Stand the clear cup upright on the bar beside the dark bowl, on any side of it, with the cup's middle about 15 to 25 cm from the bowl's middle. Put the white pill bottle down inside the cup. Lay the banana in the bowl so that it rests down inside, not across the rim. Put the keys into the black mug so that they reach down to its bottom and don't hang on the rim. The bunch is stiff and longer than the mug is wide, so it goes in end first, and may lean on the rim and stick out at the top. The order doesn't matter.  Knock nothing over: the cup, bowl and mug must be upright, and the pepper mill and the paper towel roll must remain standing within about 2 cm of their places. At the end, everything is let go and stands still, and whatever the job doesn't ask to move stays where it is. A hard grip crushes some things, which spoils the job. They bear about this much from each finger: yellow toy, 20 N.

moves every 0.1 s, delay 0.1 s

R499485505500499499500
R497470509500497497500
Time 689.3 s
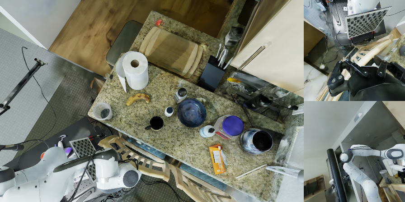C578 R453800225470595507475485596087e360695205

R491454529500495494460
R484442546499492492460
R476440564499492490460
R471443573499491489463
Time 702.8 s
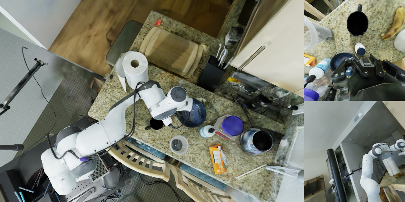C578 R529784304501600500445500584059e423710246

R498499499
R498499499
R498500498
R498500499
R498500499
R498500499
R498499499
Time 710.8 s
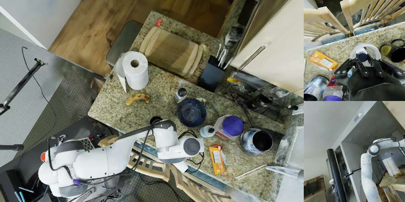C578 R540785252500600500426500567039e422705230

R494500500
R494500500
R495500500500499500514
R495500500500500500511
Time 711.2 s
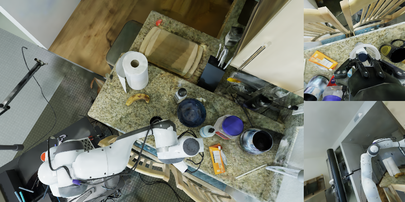C578 R540785252501600500425500567039e421704230

R497500500500500500511
R499499499500500500506
R501498499
R502497500
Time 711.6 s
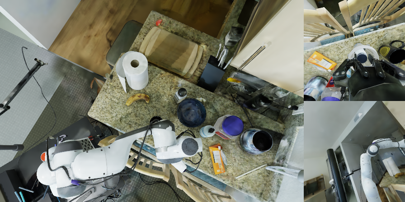C578 R538785252500600501425500567050e420704230

R502498500
R502499500
hold
hold
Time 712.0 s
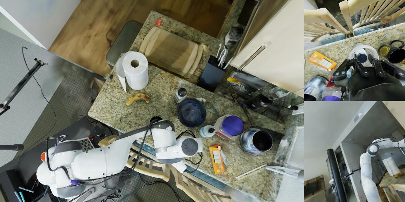C578 R538785252500600501425500567050e420704230

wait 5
R501479500
R501458500
R495452496
R487454491
R465463488
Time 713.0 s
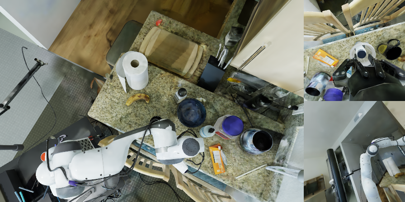C578 R539774252502600501425501567050e418702229

R445471486
R425477497498500503534
R409481507498500502534
R402485522498500502532
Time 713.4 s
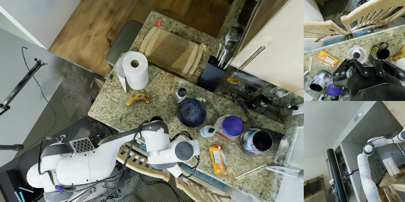C578 R526766250501600502425499566061e406697226

R399488532497501501523
R402493539497502501513
R406496541497502500500
R411500543494499501500
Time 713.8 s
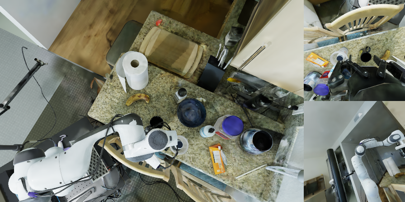C578 R500761264500600503424498564084e387692222

R416501543492496501500
R420503545489493502500
R425504547488491502500
R429506549487490502500
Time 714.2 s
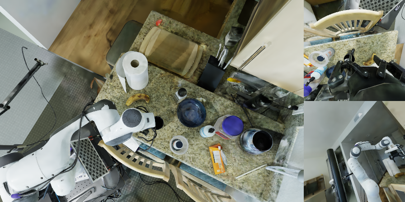C578 R476761280498600497418500557084e376692219

R434507551487489502500
R438508553486489502500
R441510554486489502500
R446512558486489502500
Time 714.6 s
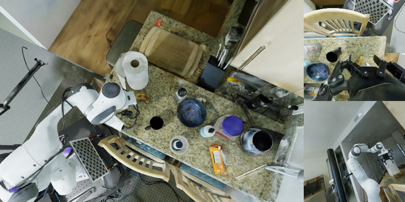C578 R454764298496599487410503544084e374692222

R450513562486489503500
R456515566487489503500
R459518569487489503500
R464523572486489503500
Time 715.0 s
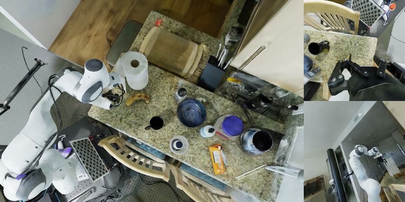C578 R437769317497597477405504530084e379693230

R467526574486489503500
R473533577486489503500
R479538579487490504500
R489546577487490504500
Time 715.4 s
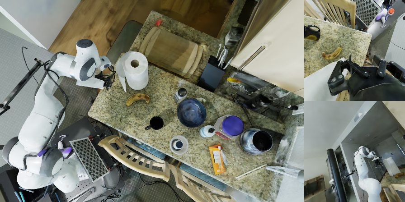C578 R425779337499594466401504514084e391699247

R496552576487490504500
R507557568488491503500
R514559562488492503500
R517545545491495502500
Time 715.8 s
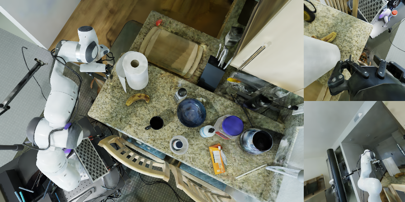C578 R422796356502590456400502500084e401713269

R517530530493497502500
R516516519495498501500
R515506513496498500500
R512500508497499500500
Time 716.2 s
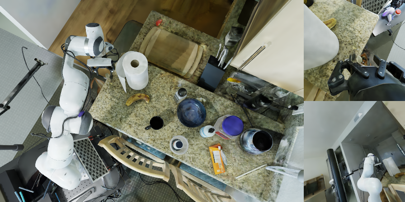C578 R426806364501588452400499496084e405726281

R509498505
R507498502
R506498500
R506498499498500498500
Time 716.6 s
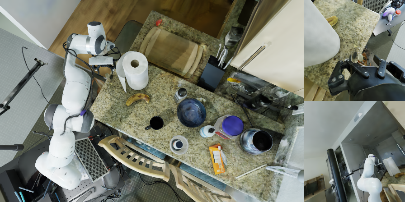C578 R426806365500588452400498496084e405730283

R506498498498500498500
R505498499
R503499499
hold
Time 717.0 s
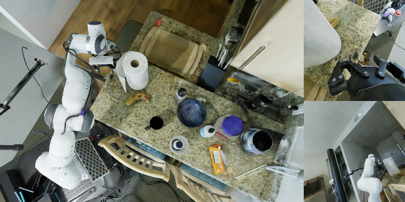C578 R427805365502587450400499496084e405730283

hold
hold
hold
hold
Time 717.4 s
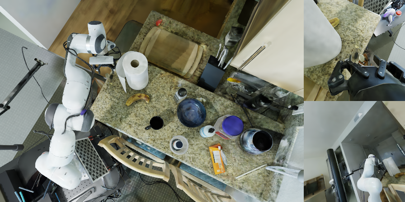C578 R428805365502587450400500496084e405731284

R502502500
R504505501500501500500
R505507501500502500500
R506509502
R506510502500503500500
R505509503500503500500
R503510503501503500500
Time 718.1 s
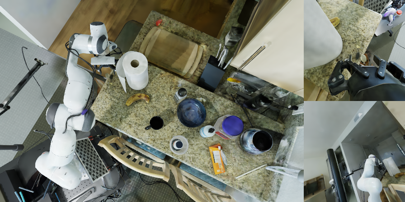C578 R430808365501586449400500498084e405733285

R501510503
R499510502
R499511503
R499510503502503500500
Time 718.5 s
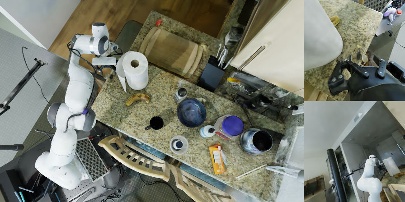C578 R430810364500586449400499498084e406734285

R499511503502503499500
R499512503502503499500
R499514503502503499500
R498515503502502499500
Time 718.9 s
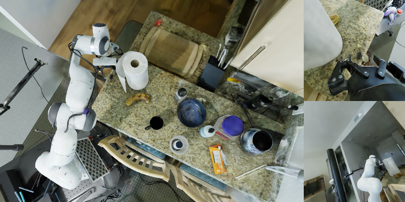C578 R431812365500586449400499498084e406735286

R498515502502502499500
R498515501
R498513501501503499500
R498513500501503499500
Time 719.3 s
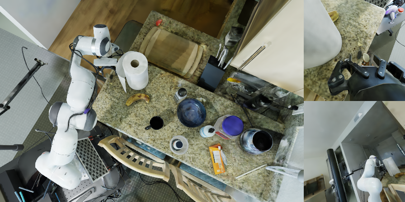C578 R431815365500586449400499498084e407736286

R498513500501503499500
R498514501502503499500
R498515501502503499500
R497515501502503498500
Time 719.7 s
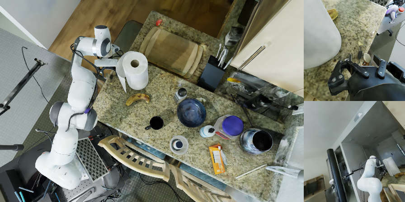C578 R431818365500586449400498498084e407737286

R497515500502503498500
R497516500502502499500
R497519500
R500500500500500500500
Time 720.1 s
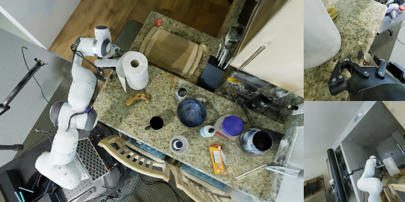C578 R431818365500586449400499499084e407737287

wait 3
R498497500
R496494500
R496494500500500500460
R496495500500500500460
R497496499500500500460
R498497499500500500460
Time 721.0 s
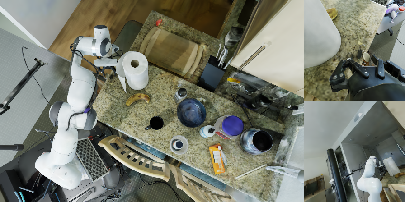C578 R430817366500586449400499498061e406737287

R498499498500500501460
R497501497500500501460
R497501497500500501460
R497501497500500501460
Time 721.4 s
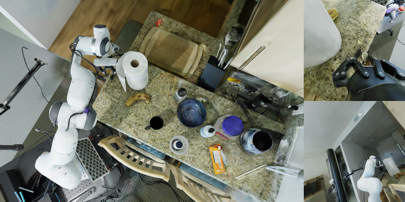C578 R431816366501586449400500498050e406737287

R497501497500500501460
R497501497
R497501498
R498501498
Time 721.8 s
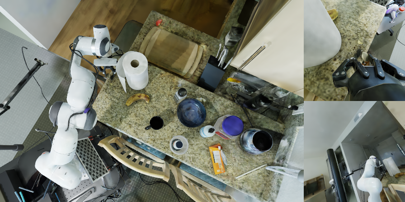C578 R430816366501586449400500498050e406737287

R498501499
R498501499
R498501499
hold
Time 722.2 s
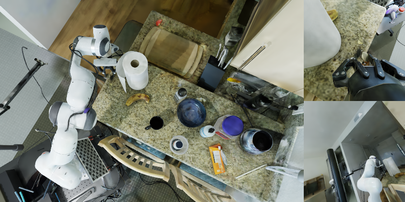C578 R430816365501586448400499498050e406736287

hold
hold
R501501502
R501501502
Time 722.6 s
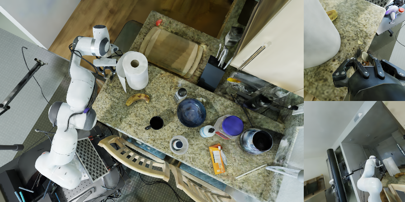C578 R430816365500586448400499498050e406736286

R501501502
R501501502
R501501501
R501501501
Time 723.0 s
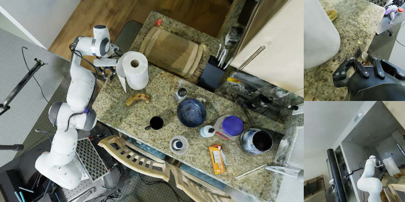C578 R430816365500586448400498498050e406736286

R501501501
R501501501
R501501501
R499487499502503499490
R496473496505505498490
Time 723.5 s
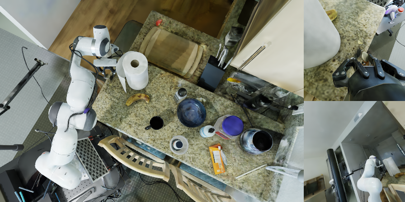C578 R430816365500586449400498498050e406734285

R490455485509508496490
R484438473512510495490
R483424455514511493490
R484418440515512492490
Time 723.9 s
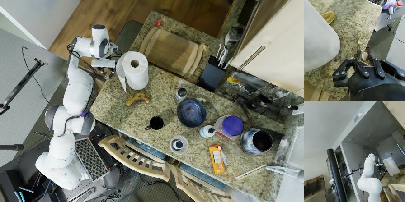C578 R428805364497592460400499506050e404722275

R492421426516513491490
R498430414515514491490
R507445406514514491490
R513456404514513491490
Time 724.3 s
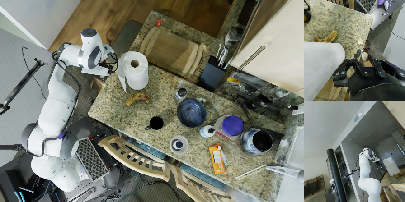C578 R429780349498598479402503520050e393700250

R524461409516512491490
R531458415518511491490
R538459420519510491490
R541460425520510492490
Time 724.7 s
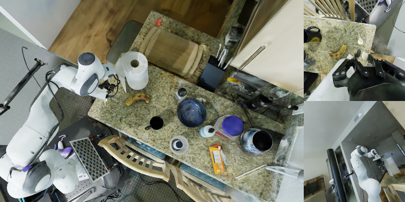C578 R440771324503600495407505536050e376692226

R545465430520509492490
R548468435520509492490
R552473440519508492490
R556476445519508492490
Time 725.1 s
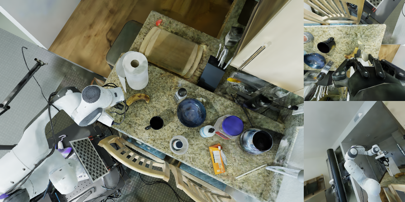C578 R457763302511598514413503550050e363694211

R561479451519508492490
R565482455518508492490
R571486463518508492490
R575489469517508493490
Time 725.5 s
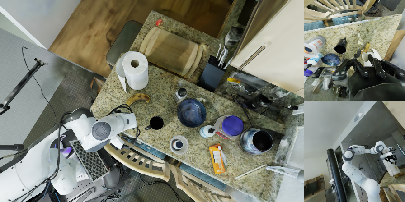C578 R477760286521592532421498561050e360695205

R580494483517508493490
R586499494516508493490
R579503511514506494490
R570505525511504495490
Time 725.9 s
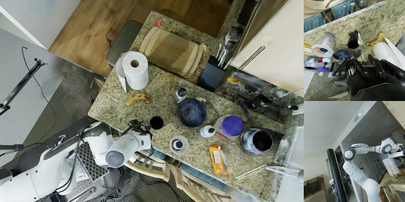C578 R499762277533583546429489570050e367694206

R552500533507501496490
R538494535504498496490
R525488530502496497490
R516484524501495497490
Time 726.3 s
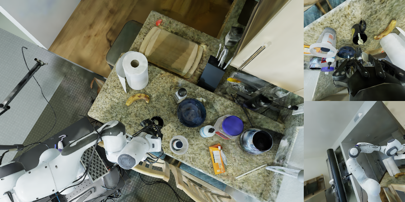C578 R510767281537579549434486573050e376692211

R511483520500495497490
R509483518500494497490
R507483518500494498490
R507484518500494498490
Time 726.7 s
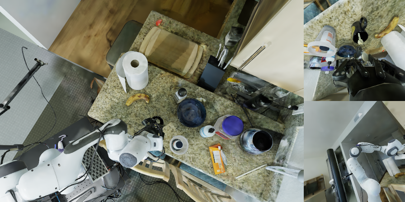C578 R511766282538578549433486573050e378692212

R506485516500495499490
R505489512499496500490
R504493506
R503497501
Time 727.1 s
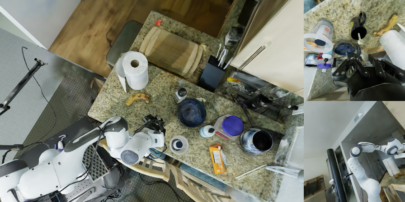C578 R512763286537578551430487570050e379692213

R501499498
R499501497
R498501498
R498501498
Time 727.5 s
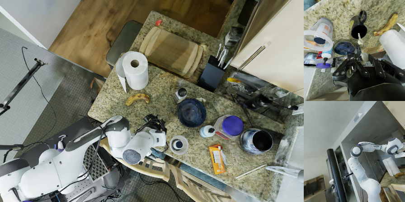C578 R513762286536578551430487570050e380692213

R498500498
R498500498
R498500498
R498500498
R498500498
R498500498
R498500498
R498500498
R498500499
R498500499
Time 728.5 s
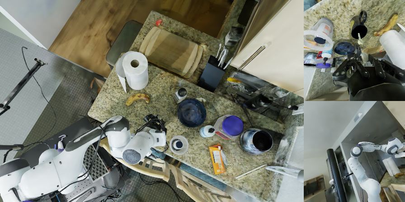C578 R513762286536578551429488570050e380692213

R498501499
R498501499
hold
hold
hold
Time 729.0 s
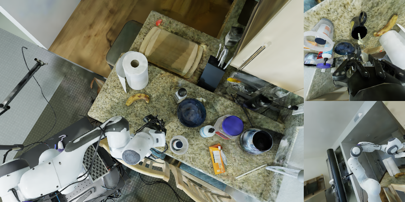C578 R512762286536578551430487570050e380692213

hold
hold
R502503505500507500490
R504507509500514499490
R505512507500521499490
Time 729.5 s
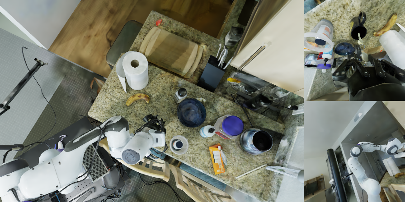C578 R512763286538579549433487573050e379692214

R504517505500525498490
R503530499501519499490
R503540495501511499490
R504544491501505499490
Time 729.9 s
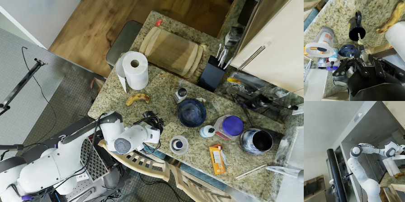C578 R511769288546579540448487585050e379692216

R506544490501503499490
R506538493
R505532496
R505525498
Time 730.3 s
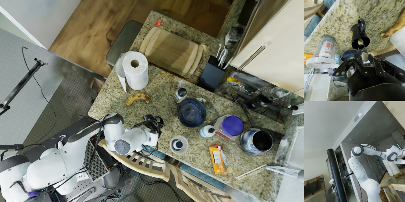C578 R511781284547579539451486586050e381692217

R505521499500499497490
R506517500500499497490
R506515501
R507513501
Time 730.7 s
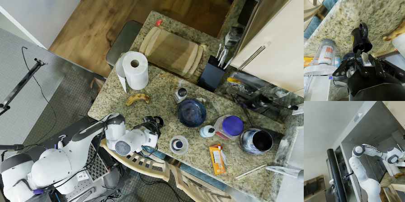C578 R511786284547579539451486586050e384692219

R507511501
R507508500
R507506500
R507504500
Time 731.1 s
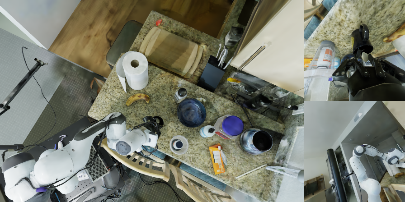C578 R511789284547579539451486586050e385692219

R507503500
R506502500
R506502501
R506502501500500498517
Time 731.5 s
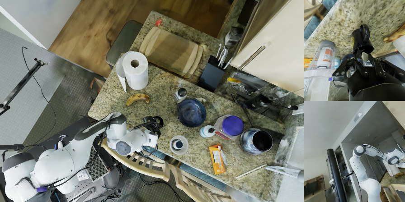C578 R511789284548579540451486586050e386692220

R505502501500500499517
R504501501500500499517
R503499501500500499513
R502498501
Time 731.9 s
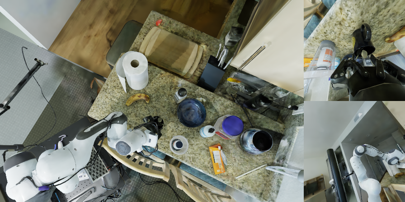C578 R512790284549578539451487586067e387692220

R502498501
hold
hold
hold
